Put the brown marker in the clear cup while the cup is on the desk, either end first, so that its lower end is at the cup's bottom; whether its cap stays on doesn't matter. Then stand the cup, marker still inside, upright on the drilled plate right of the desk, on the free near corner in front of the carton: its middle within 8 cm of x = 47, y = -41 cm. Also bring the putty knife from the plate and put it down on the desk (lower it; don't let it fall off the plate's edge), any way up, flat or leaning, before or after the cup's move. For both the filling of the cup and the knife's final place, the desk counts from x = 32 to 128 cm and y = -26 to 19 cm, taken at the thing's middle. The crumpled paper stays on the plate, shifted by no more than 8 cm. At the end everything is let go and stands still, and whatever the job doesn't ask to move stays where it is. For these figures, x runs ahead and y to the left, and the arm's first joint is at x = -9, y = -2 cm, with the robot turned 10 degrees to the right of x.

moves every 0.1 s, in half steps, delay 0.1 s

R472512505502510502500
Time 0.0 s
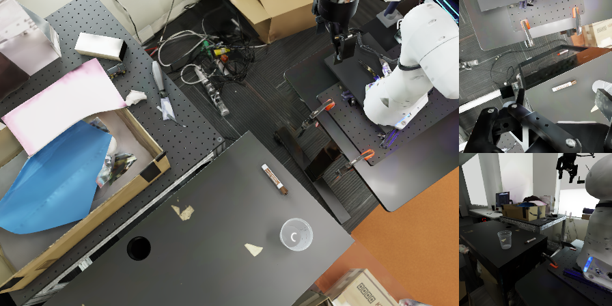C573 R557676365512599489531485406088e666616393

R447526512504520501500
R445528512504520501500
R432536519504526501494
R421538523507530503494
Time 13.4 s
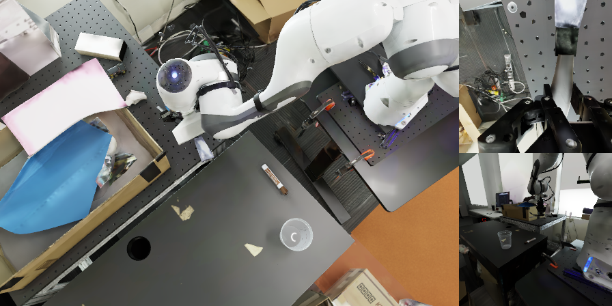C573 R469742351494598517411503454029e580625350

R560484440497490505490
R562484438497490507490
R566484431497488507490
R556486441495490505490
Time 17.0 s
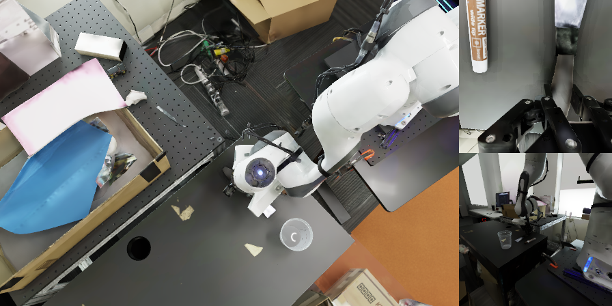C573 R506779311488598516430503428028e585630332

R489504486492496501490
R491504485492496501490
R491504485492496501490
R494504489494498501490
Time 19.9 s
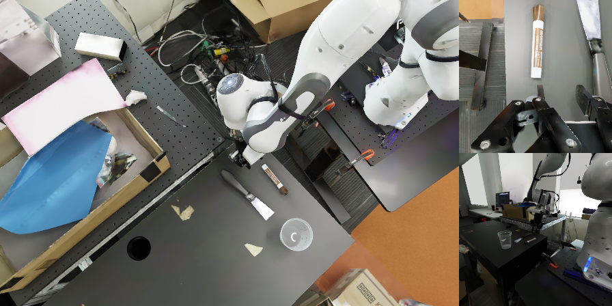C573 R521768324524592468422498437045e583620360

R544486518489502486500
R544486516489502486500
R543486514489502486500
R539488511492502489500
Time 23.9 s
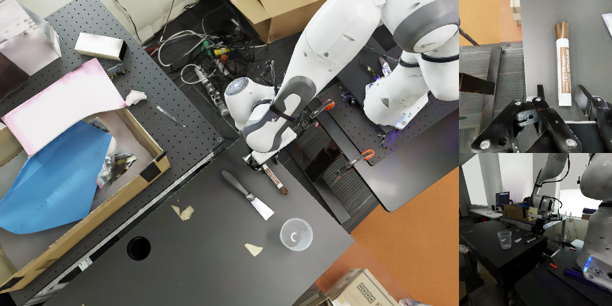C573 R533778322533586460420503440045e577624360

R486512492499496506500
R488512492499498506460
R493510493501498504460
R495506495500498502460
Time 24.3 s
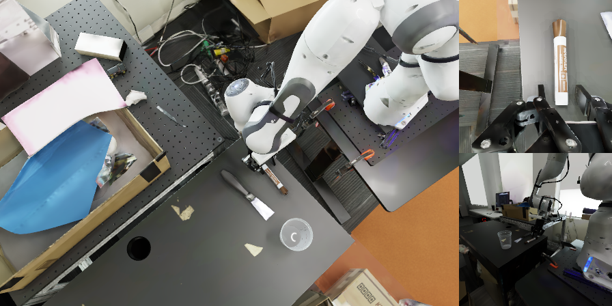C573 R531779321531587460421500439034e577625360

R498502498500500500467
R498498500500500500476
R500498502500500500485
R501498504500500500485
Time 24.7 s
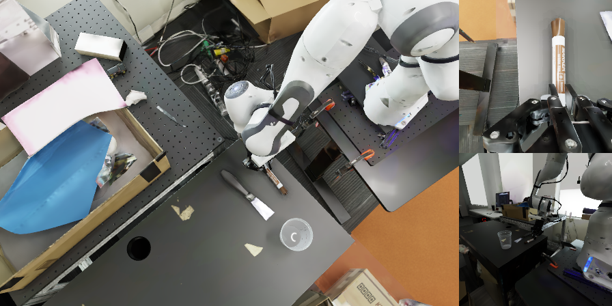C573 R531779320531587461421500439016e577625359

R501498504500500500485
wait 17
R499464494508494513490
R496428489517488523490
R496396480525482536490
R501372473530482541490
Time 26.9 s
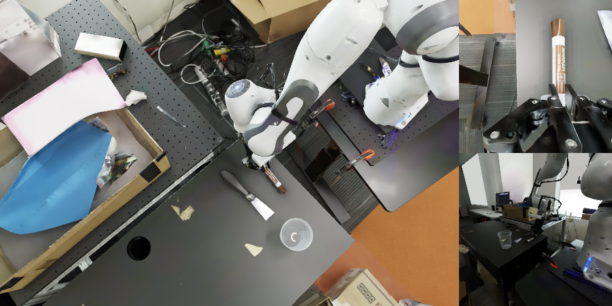C573 R528774320525590466424497435016e582621359

R511360470533482545490
R515360473533482545490
R518364474533484545490
R518370476531484545490
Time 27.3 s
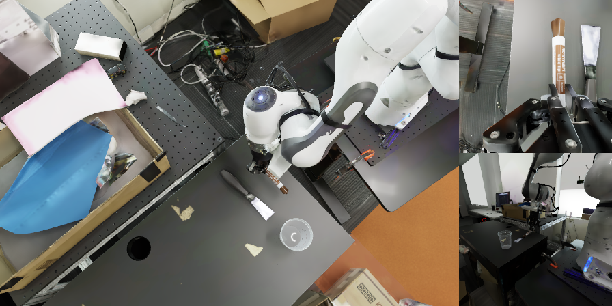C573 R528755315508598483434492425016e600611359

R518376468529484545490
R519382458527484546490
R521392439525484546490
R524402424525484544490
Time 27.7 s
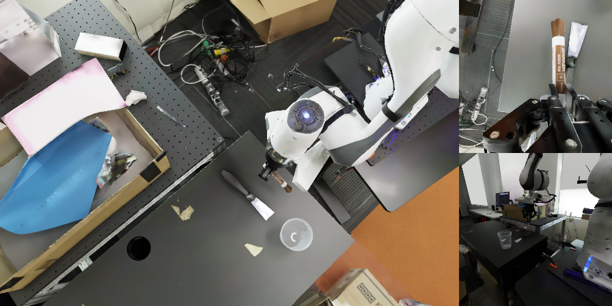C573 R529738309486599498444491417016e617606363

R527424416526484542490
R524440412526486540490
R517458428520490531490
R510468423520490531490
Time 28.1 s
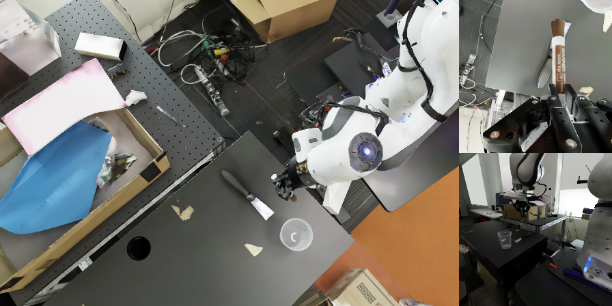C573 R534728297466594507455491411016e625605363

R506474415522490532490
R504480424520492529490
R508488411517490527490
R508494411517490527490
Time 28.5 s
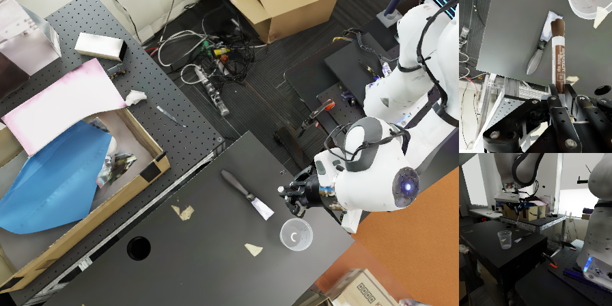C573 R536725289452586514462494408016e625605360

R506496411517490525490
R502500426512494518490
R502502433509496517490
R499502439507496515490
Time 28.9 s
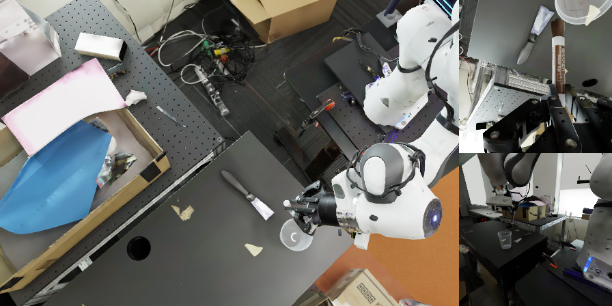C573 R538724281442580518467498406016e622606357

R499504443507496515490
R502504445505496513490
R502504447504496511490
R503502451504496511490
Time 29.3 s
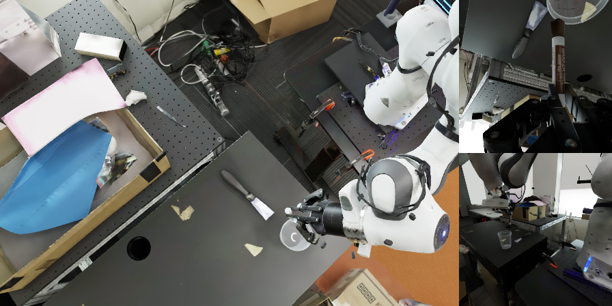C573 R538724277437575520469499405016e620607354

R503502453504496511490
R503502453504496511490
R504502455502498510490
R502504459501498506490
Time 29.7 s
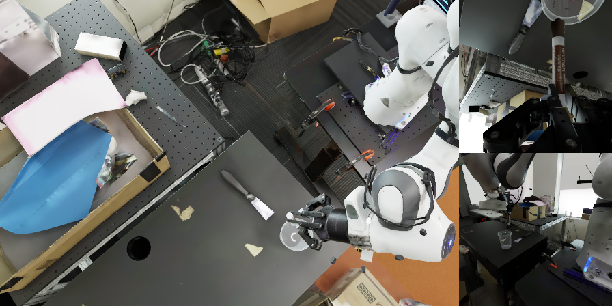C573 R539723274434572521471501404016e618607352

R500504465
R498504470
R499502472
R499502474
